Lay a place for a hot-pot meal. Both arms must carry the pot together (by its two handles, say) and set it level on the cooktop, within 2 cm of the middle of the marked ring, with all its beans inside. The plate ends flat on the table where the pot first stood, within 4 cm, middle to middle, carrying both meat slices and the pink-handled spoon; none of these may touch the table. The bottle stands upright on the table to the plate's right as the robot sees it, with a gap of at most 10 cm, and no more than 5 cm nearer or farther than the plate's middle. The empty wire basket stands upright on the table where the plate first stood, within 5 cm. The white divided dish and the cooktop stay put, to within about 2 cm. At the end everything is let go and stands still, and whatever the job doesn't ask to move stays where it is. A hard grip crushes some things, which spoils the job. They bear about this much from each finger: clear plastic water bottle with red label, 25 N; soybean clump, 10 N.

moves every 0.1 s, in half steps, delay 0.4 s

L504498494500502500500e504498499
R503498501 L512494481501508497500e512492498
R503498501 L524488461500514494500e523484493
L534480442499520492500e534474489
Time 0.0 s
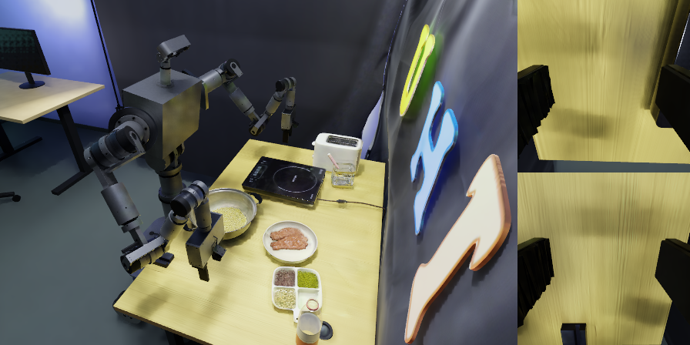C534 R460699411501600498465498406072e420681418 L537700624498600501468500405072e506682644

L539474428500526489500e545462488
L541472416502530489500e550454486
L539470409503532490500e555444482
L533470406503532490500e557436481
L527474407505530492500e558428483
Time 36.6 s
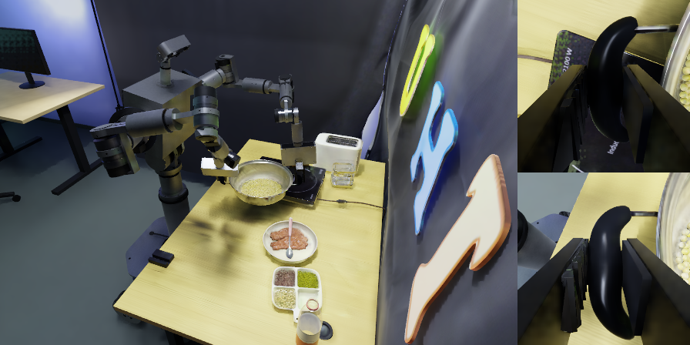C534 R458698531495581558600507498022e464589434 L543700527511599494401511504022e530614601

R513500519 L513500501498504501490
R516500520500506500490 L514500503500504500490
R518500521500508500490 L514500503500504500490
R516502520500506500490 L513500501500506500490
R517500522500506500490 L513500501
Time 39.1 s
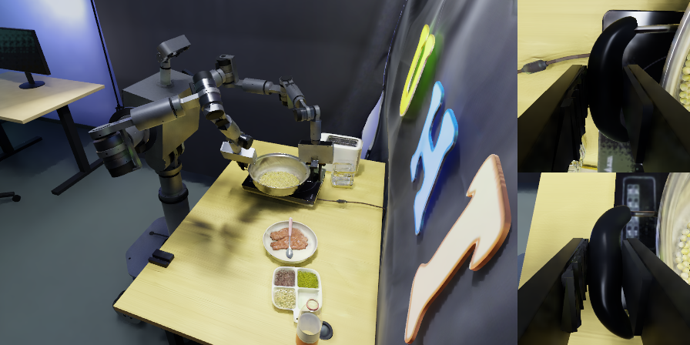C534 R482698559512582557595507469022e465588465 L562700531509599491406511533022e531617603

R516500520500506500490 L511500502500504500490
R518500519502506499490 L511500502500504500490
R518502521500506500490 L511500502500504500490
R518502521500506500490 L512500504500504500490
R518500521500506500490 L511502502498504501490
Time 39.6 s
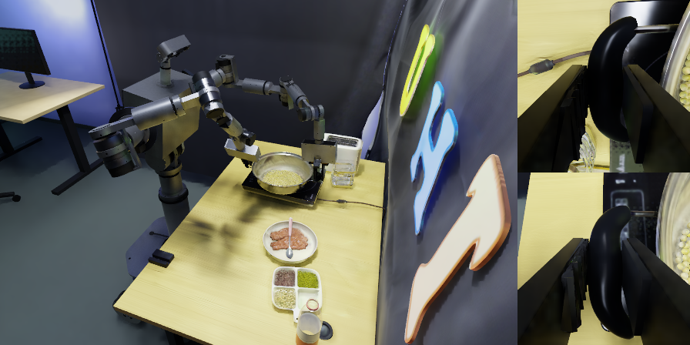C534 R486698564515582556593507464022e464589470 L565700532508599490408512538022e531617603

R518500519500506500490 L511502502498504501490
R518500521e502518510 L510500505500504500490
R518502519500506500490e503520509 L512500504500504500490
R518502521500506500490 L511500502500504500490
R518500521500506500490 L510500503500504500490
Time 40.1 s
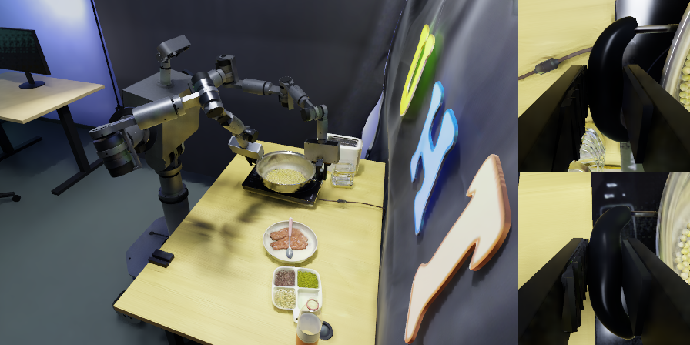C534 R492699570519582555591507459022e463591476 L568701533508599490411511543022e531618603

R518500521500506500490 L511500502500504500490
R520500520500506500490 L510502503500504500490
R518502519500506500490 L510502503500502500490
R514502516501506502490 L510500503500502500490
R516500515e503520503 L508500504500502500490
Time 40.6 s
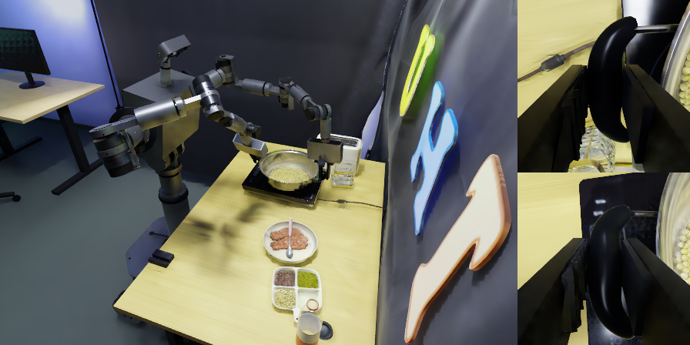C534 R497699575522582554588507454022e463595480 L571701534507599489413511548022e530619602

R512500515500504500490 L507500502500502500490
R511500513 L507500502
R509500512500504500490e503518501 L505500502498500501490
R507504508 L504504500498502501490
R507506508502502499490 L504508500
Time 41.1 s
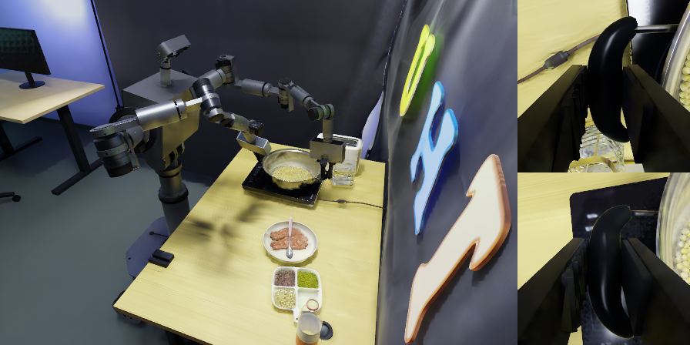C534 R502699579524582552586507450022e462599483 L574701535507599489415512552022e530619601

R507508506 L504506500
R505508507501502502490 L503506501
R505506507 L502506499500500500490
R504504505500502500490 L502506499
R504504505 L503504501
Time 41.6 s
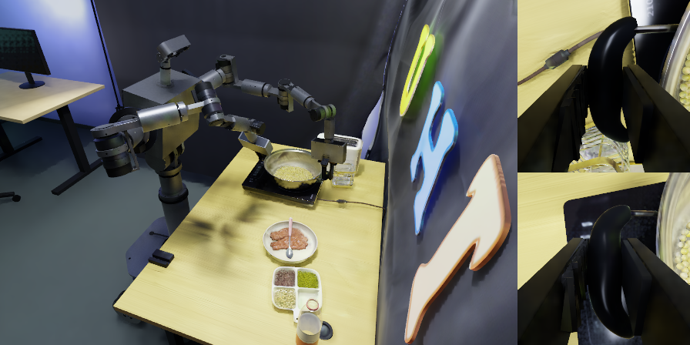C534 R504700582526582552585506448022e462603485 L575702535506599489417512554022e529620600

R504504505501502502490e504520494 L503504501
R503504503e505522492 L503504501500500500490
R503504503502502499490
R503504503 L502502499
R503504503
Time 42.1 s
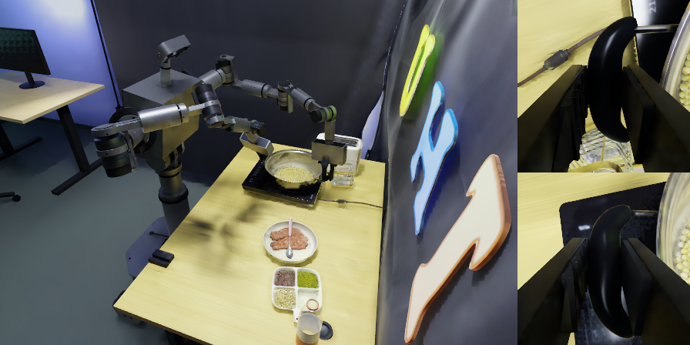C534 R506702584526582551584507446022e462606486 L576703535506599489418511556022e529621600

R501504504 L502502499
R501504502500502500490 L502504499
R503502501e502518495
R501502504e504522492 L500502500500500500490
R503504503 L503502501
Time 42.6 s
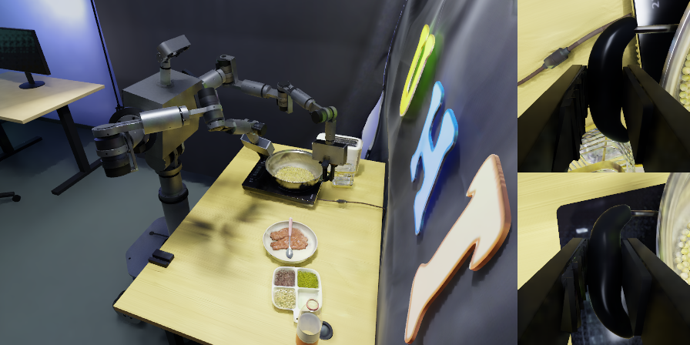C534 R507702584527581551584507446022e462609486 L577704536506599489418512556022e528622599

R503504503 L503504501
R503502503500502500490
R501502504 L500502500
Re501512497
Re502512495
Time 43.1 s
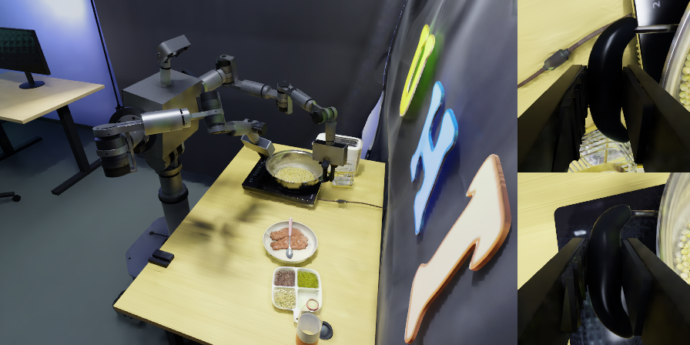C534 R508703585528581551583506445022e463612485 L577705536506599489419512557022e528622598

hold
hold
hold
hold
hold
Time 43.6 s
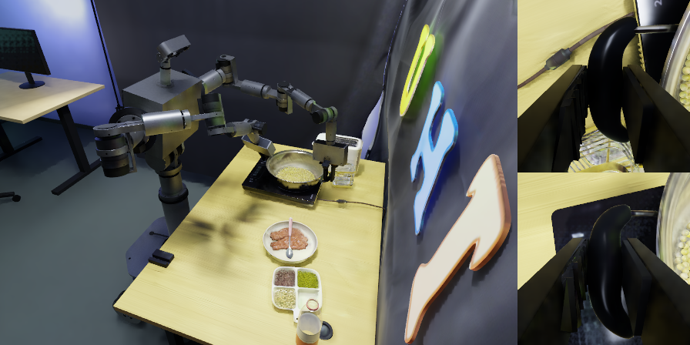C534 R508703585528581551583506444022e463613485 L577704536506599488419512558022e528622598

R500500500501500502514 L500500500500500500514
R500500500501500502511 L500500500500500500511
hold
hold
hold
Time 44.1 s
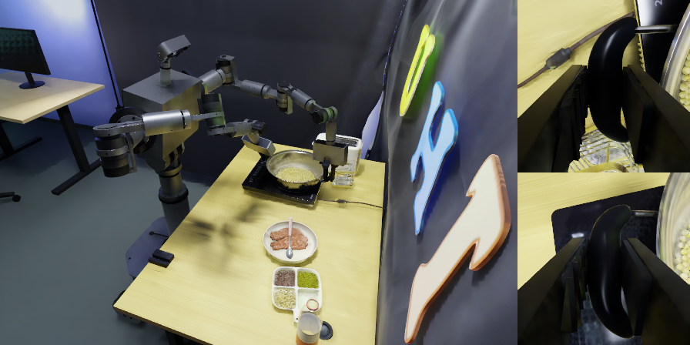C534 R508703585528581551583506444025e463613485 L577704536507599488418512556026e528622598

hold
hold
R497490493 L500492500
R493480488 L499482503
R493478488 L499480503
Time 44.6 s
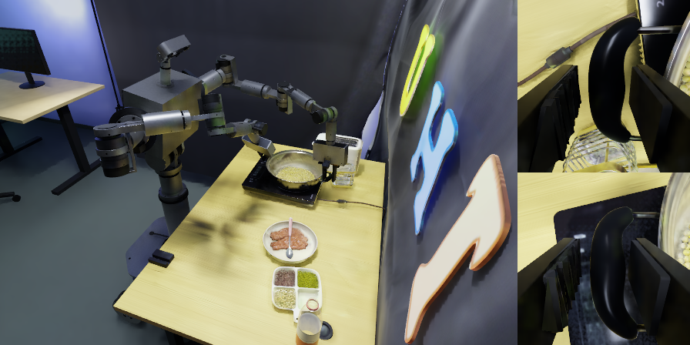C534 R508703586528581551583507444033e463613485 L577704536507599488418512556034e528622599

R495476487 L501478502
R495474487 L499478503
R498474488 L501478502
R496476489e506490481 L500478500
R496474489e507492478 L498478501
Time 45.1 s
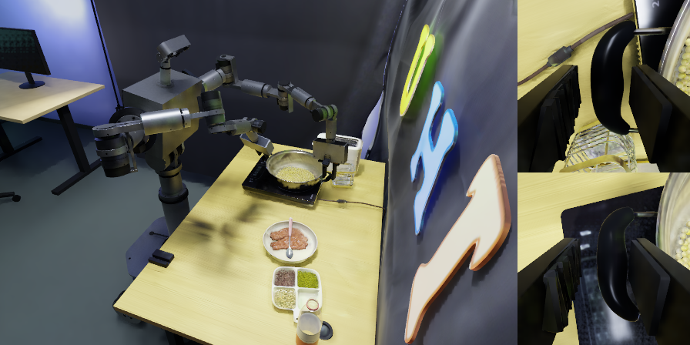C534 R506700584527581552583508444033e464610483 L577702536507599489419512557034e529621600

R498476490 L499480503
R498478494 L500480500
R500472500 L500478500
R500472500 L500478500
R502472499 L502478499
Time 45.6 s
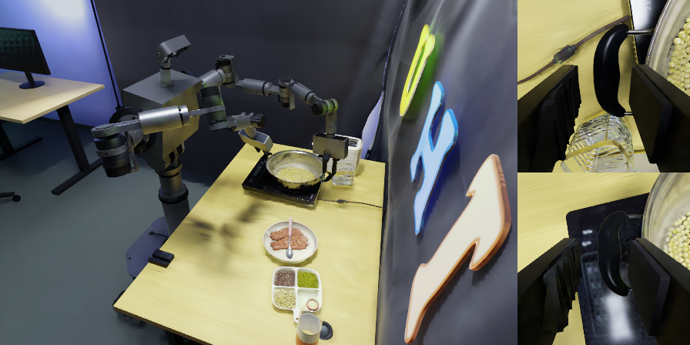C534 R504693581527581552583508444033e465605478 L577696537507599489419512557034e530617602

R502472499 L500478500
R500472500 L500480500
R500472500e503498490 L502480499
R503472501e503500490 L499478498
R501470504 L499478498
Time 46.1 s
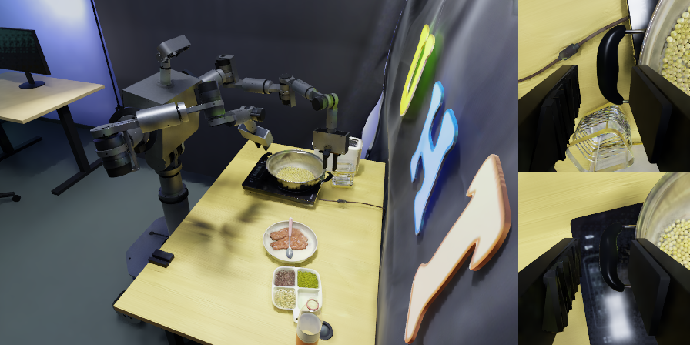C534 R505686580527581552583508444033e465600476 L577690537507599489419512557034e530614602

R500472500 L500478500
R500470500 L500478500
R500472500 L500480500
R500486500 L499488498
R500496500 L499496498
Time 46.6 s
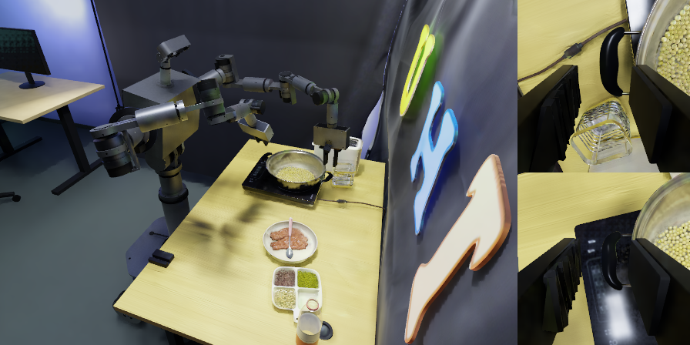C534 R505679580527581551583508444033e465598475 L577685537507599489419512557034e530611602

R500500500
R502500499
hold
R507502489501504502500e500498496
R525510459501514508500e507498474
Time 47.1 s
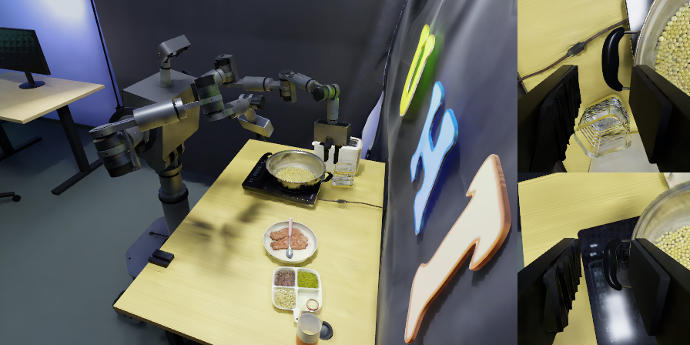C534 R505674580527581552583508444033e465595473 L577682537507599489418512557034e530610602

R550522415504526516500e513502444
R566532373505538524500e517502415
R572544332506550532500e515506392
R569554301509560535500e508506371
R554566277510568539500e494508359
R533572257510574543500e480510354
R508574252512578545500e465510353
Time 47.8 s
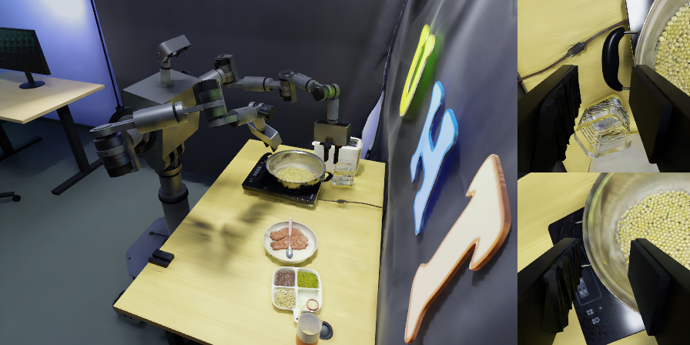C534 R516679559527584548565521427033e466595459 L577682537507599489418512557034e530610602

R483574259512578543500e450508361
R461570269511576541500e440506373
R443564295511572536500e433504388
R434554324509566531500e433502407
R434542358507554525500e439500429
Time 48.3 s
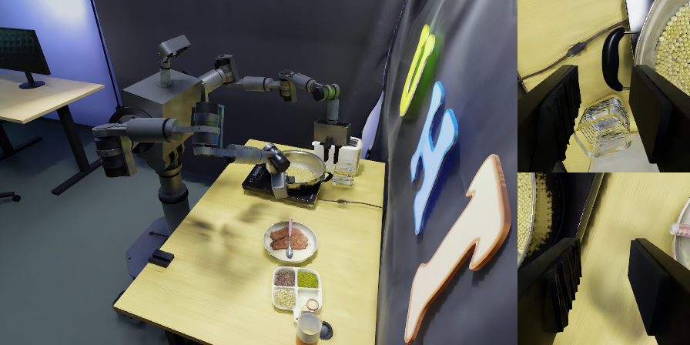C534 R525696504523588541502542409033e464597426 L577681537507599489418512557034e530610602

R447530398505540519500e454500451
R468516442502524512500e473500474
R488506479501508504500e489500489
R499502496
hold
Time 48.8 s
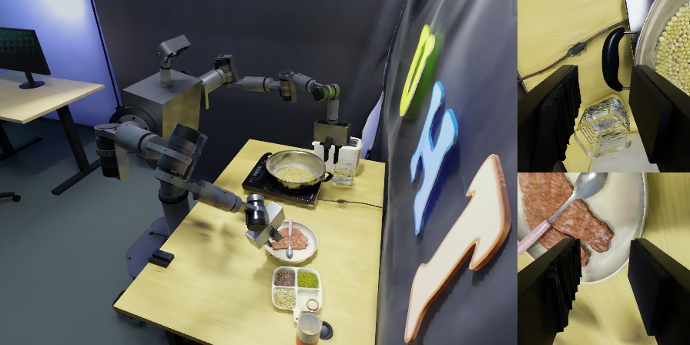C534 R510711452518591537436540434033e447598398 L577681537507599489418512557034e530610602

hold
hold
R503510503500500500491
R505522507500500500491
R503524509
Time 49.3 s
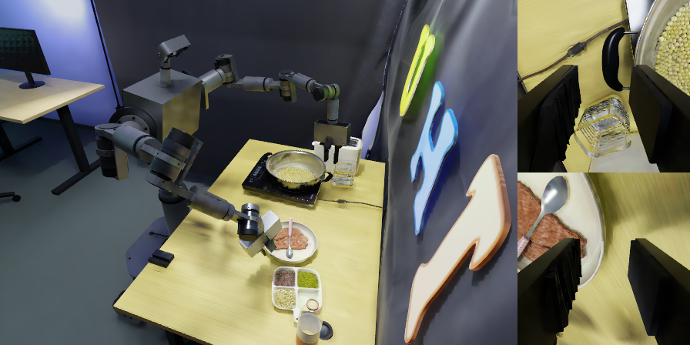C534 R506714444517592536427536443033e443598394 L577681537507599489418512557034e530610602

R503520509
R503520507
R503518507
R502516506
R504514505
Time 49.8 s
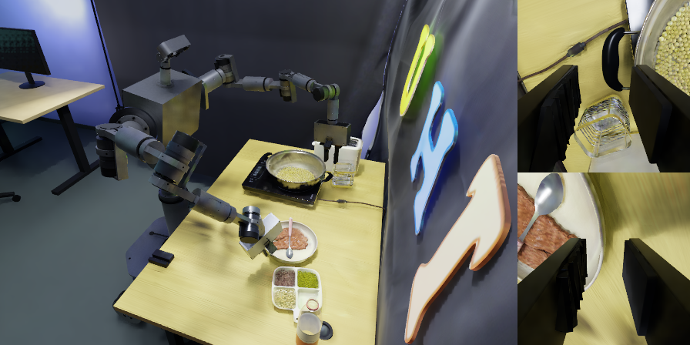C534 R507718446517592536426536443025e445601396 L577681537507599489418512557034e530610602

R502514506
R502512506
R501510504
R501510504
R501508504
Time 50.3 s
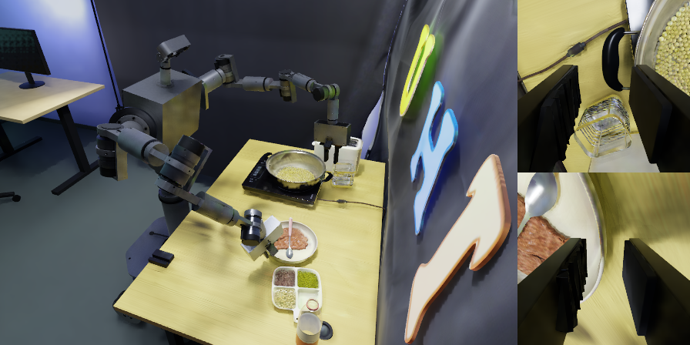C534 R508722447517592536427536443025e447604397 L577681537507599489418512557034e530610602

R501508502e499514496
R501508502e499514496
R501506504
R501506502
R501504502
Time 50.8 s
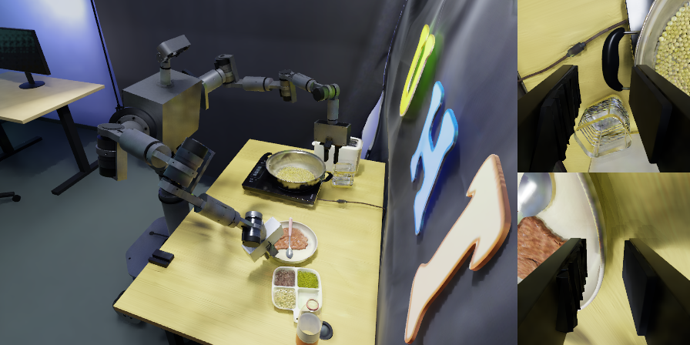C534 R508725449517591537427537443025e449606398 L577681537507599489418512557034e530610602

R501504502
R503504501
R501504502
R501504502
R501506502
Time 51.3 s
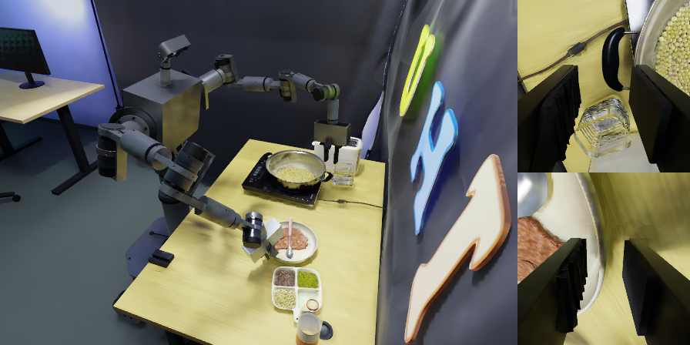C534 R508726449517592537427537443025e449608398 L577681537507599489418512557034e530610602

R501506502
R501504502
R501504502
R501504502
R501504502
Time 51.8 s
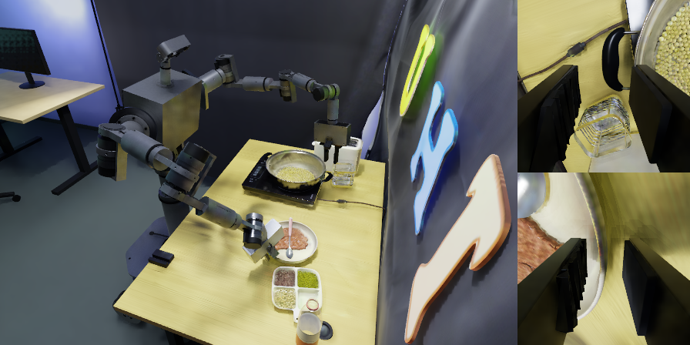C534 R509727449517592536427537443025e449609398 L577681537507599489418512557034e530610602

hold
hold
hold
hold
R500500500500500500475
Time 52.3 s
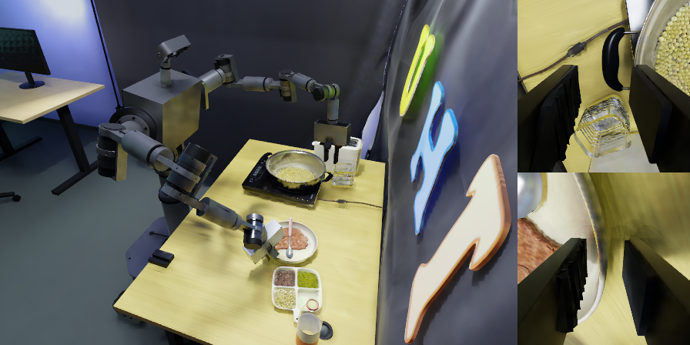C534 R509728450517592536427536443025e450610399 L577681537507599489418512557034e530610602

R500500500500500500475
R500500500500500500495
R499500498500500500494
R500500500500500500494
R500488500
R500476500
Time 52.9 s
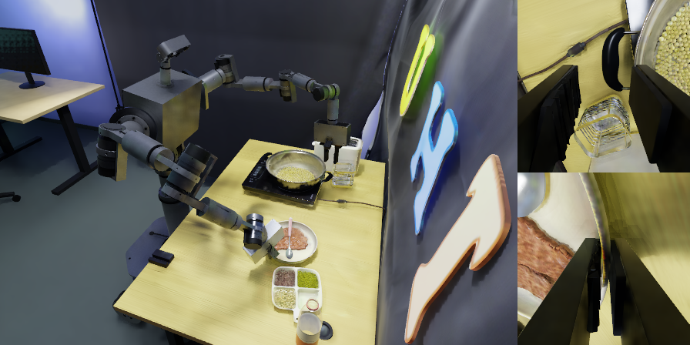C534 R509728450517592536427537443006e450610399 L577681537507599489418512557034e530610602

R503482501
R503480501
R500474500
R502472499
R502472499
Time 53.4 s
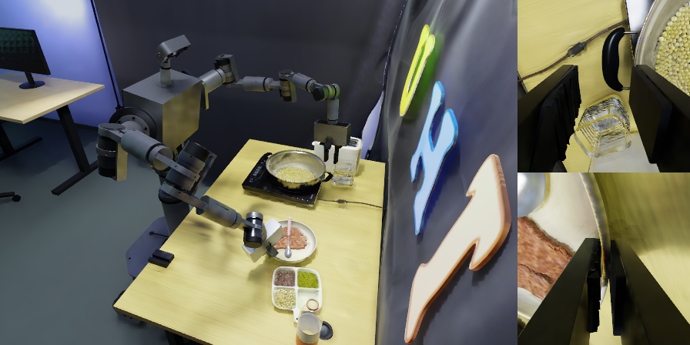C534 R508727450516592536426536443006e449608399 L577681537507599489418512557034e530610602

R502478499
R502490499
hold
hold
hold
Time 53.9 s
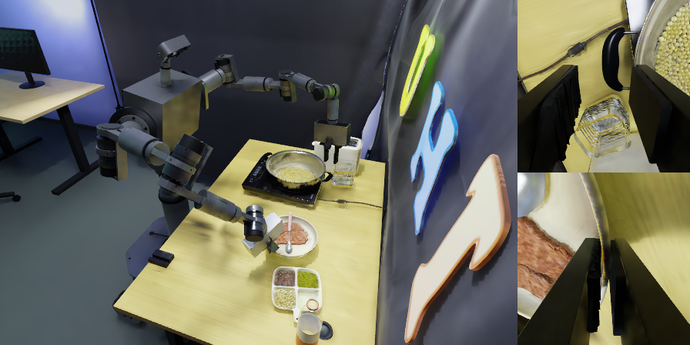C534 R508720450516592536426536443006e448604398 L577681537507599489418512557034e530610602

R480502514498490501494e500498500
R424506548497464503494e498492501
R361506580499438503494e498486501
R320498590501422502494e496482500
R310488581501418502494e496482500
R340482557504430499494e496486501
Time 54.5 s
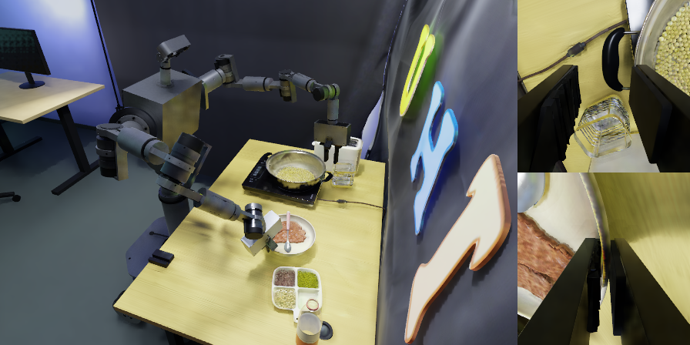C534 R504720452514592536431535437006e448602398 L577681537507599489418512557034e530610602

R400486531504456499494e496488500
R461494510502484499494e498496501
R494498502
hold
hold
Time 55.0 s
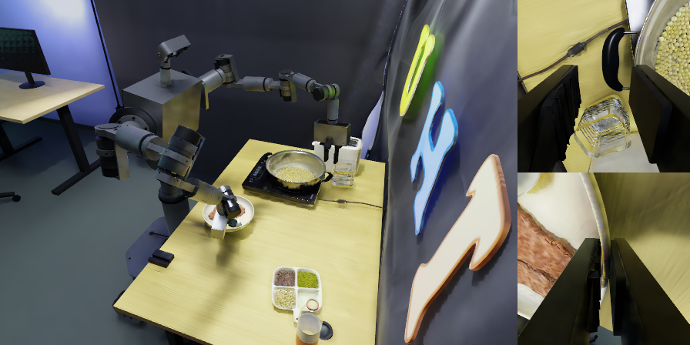C534 R462718472487592538482536408006e447599398 L577681537507599489418512557034e530610602

hold
R500510500
R500520500
R497522499
R497518499
R500514500
R498516501
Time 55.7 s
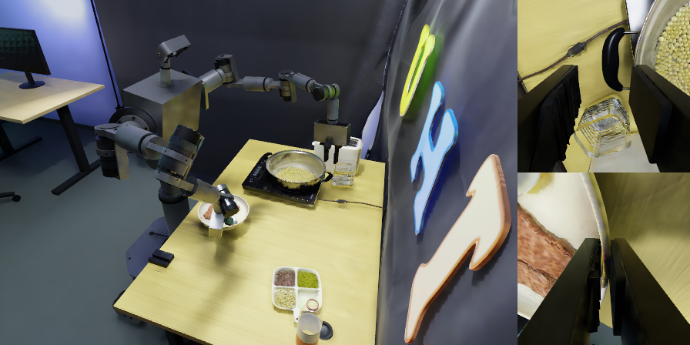C534 R458718473486592538489537408006e447598398 L577681537507599489418512557034e530610602

R498514501
R500512500
R500512500
R498510501
R498508501
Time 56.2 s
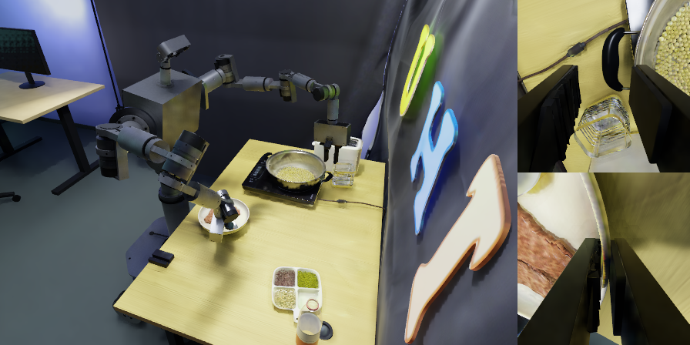C534 R458723473486592538488536408006e449602399 L577681537507599489418512557034e530610602

R500508500
R500508500
R500508500
R500506500
R498504501
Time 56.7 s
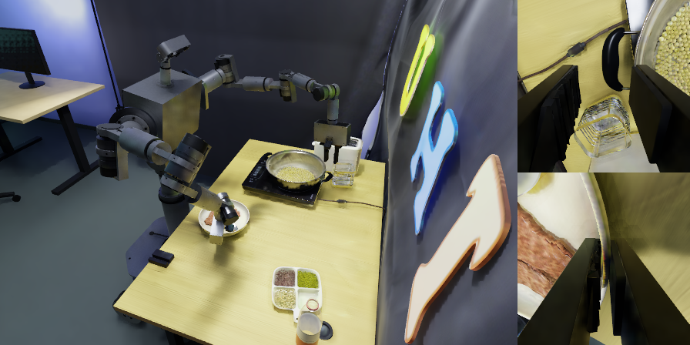C534 R458726473486592538488536408006e449604399 L577681537507599489418512557034e530610602

R498504501
R500506500
R500506500
R500504500
R500504500
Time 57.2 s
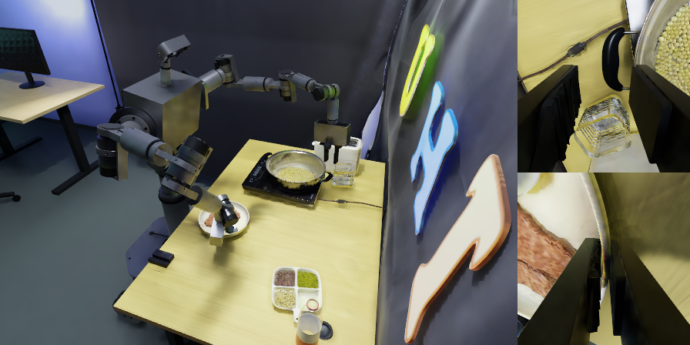C534 R458728473486592538488536408006e450605400 L577681537507599489418512557034e530610602

R500504500
R500506500
R498506501
R498504501
R499504498
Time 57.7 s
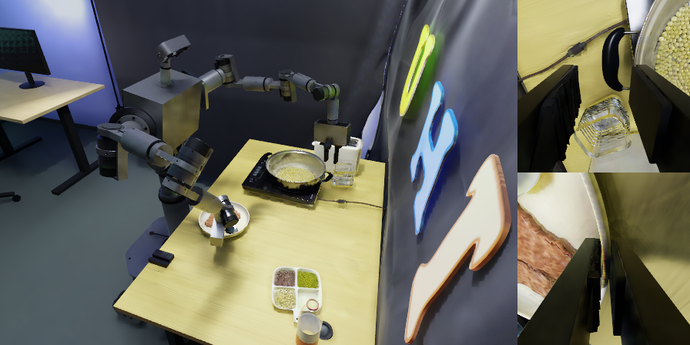C534 R458728473486592538488537408006e450606400 L577681537507599489418512557034e530610602

hold
hold
hold
hold
R500502500500500500519
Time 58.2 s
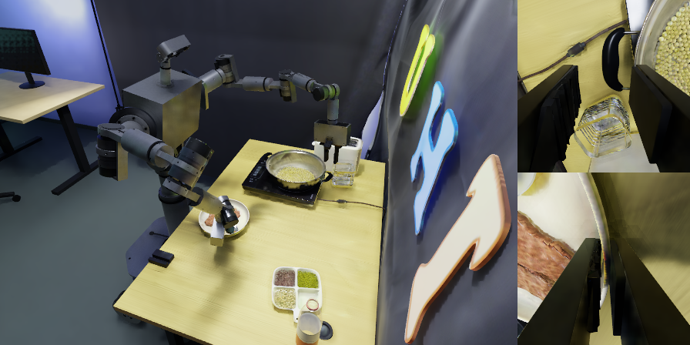C534 R458729474486591539488537408006e450607400 L577681537507599489418512557034e530610602

R500502500500500500519
R497500499500500500505
hold
hold
hold
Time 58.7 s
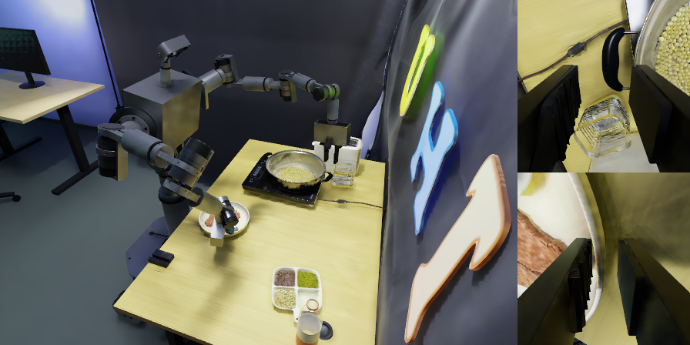C534 R458729474486591539488537408021e450607400 L577681537507599489418512557034e530610602

R502490495
R504478492
R505474490
R505478492
R505478492
R505476490
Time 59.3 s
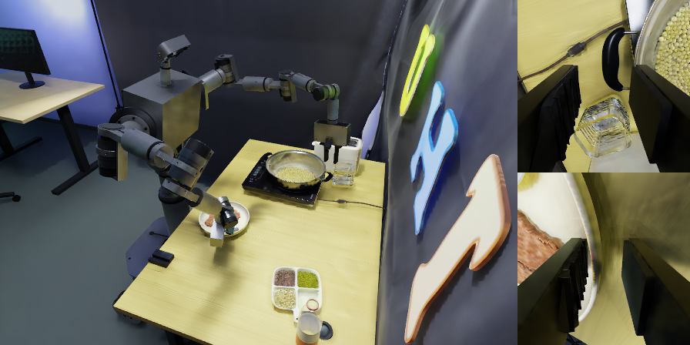C534 R458728473486591538489537408024e450606399 L577681537507599489418512557034e530610602

R505474490
R505474490
R505476490
R505474490
R505474490
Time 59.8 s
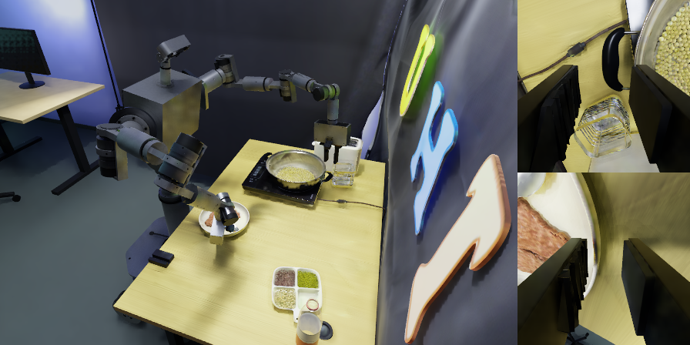C534 R459722470486591538488537408024e446602396 L577681537507599489418512557034e530610602

R504484494
R504494499
hold
hold
hold
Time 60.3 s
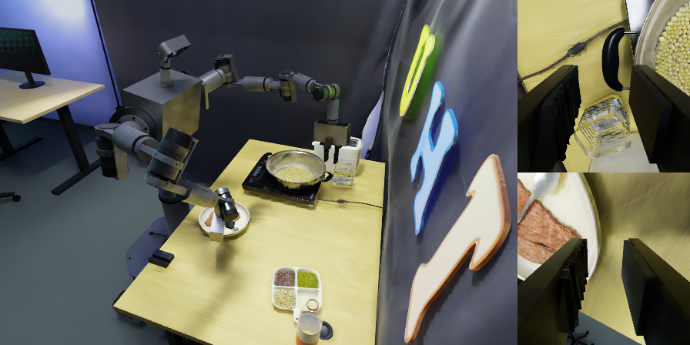C534 R460716467486591538488537408024e443598394 L577681537507599489418512557034e530610602

R511498496499500498500e497498499
R542492480500500489500e488496492
R582482457500500477500e473494480
R615470430499500468500e459492470
R635456405496500461500e451492467
R644440376490500457500e442492464
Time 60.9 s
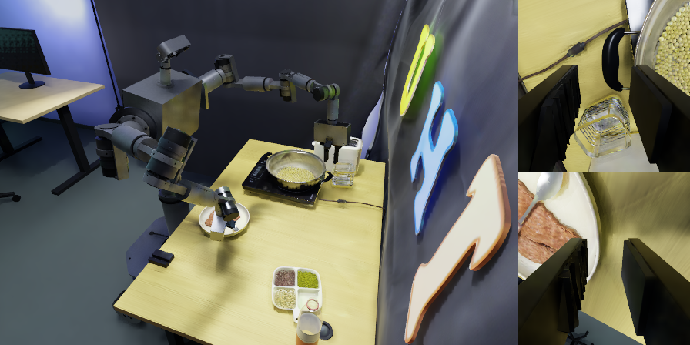C534 R460715467486591538489537408024e442597394 L577681537507599489418512557034e530610602

R644424348486502456500e435492464
R631410325483504455500e430492466
R608400308479504456500e426494468
R582394301476506460500e426494472
R553396305477508466500e430496477
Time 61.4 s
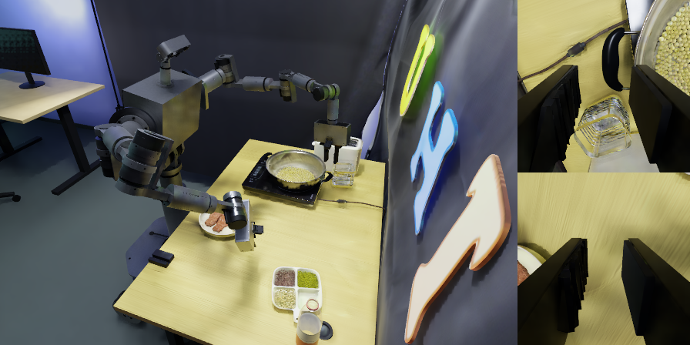C534 R496703441519592533504533406024e429595385 L577681537507599489418512557034e530610602

R528404323479508472500e438498483
R510420349481510477500e448498487
R497440388484508485500e460498491
R497464435490504491500e477500496
R498486477e493500498
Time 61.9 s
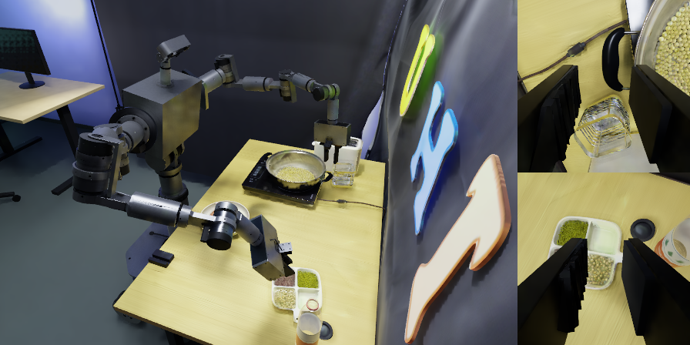C534 R519676389553584513509510401024e411593378 L577681537507599489418512557034e530610602

R499498496
hold
hold
hold
R508510499500500500522
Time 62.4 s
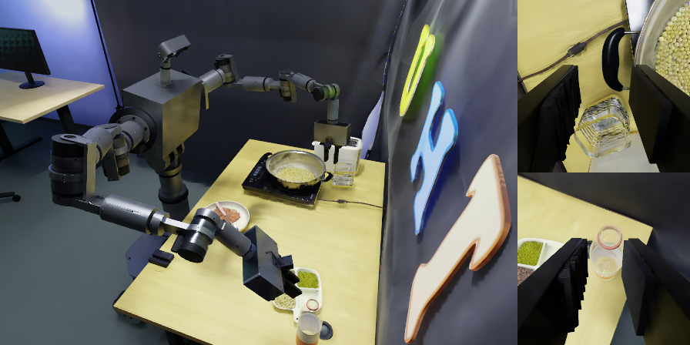C534 R520665368562578502505499400024e403593376 L577681537507599489418512557034e530610602

R516518496500500500522
R515520499
R515520499
R516522498
R515522499
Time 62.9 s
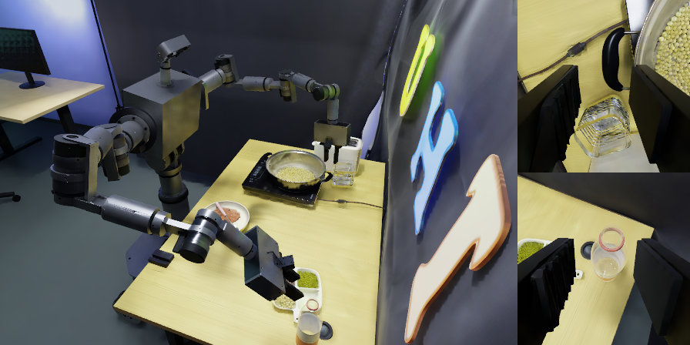C534 R521665369563578503505499400043e404593376 L577681537507599489418512557034e530610602

R513520500
R513516500
R512516498
R510512498
R509512501
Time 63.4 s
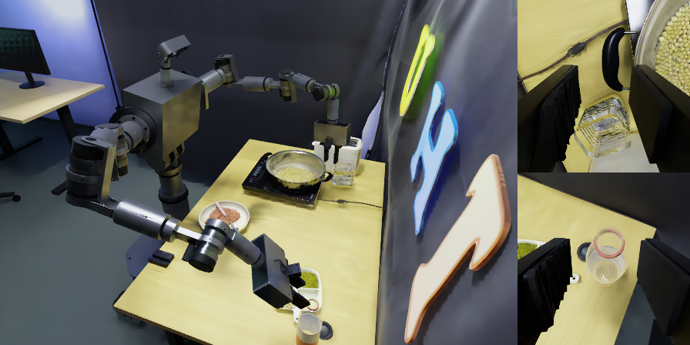C534 R525671368562578502505499400046e409595377 L577681537507599489418512557034e530610602

R509512501
R507512502
R506510500
R506508500
R507506502
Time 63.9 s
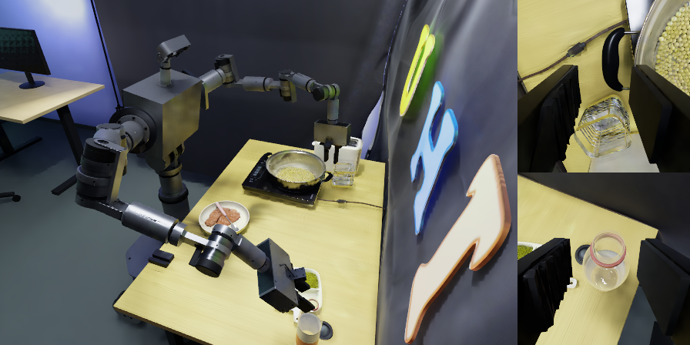C534 R528674368562578502505499400046e413596378 L577681537507599489418512557034e530610602

R504506500
R504508500
R504506500
R504504500
R504504500
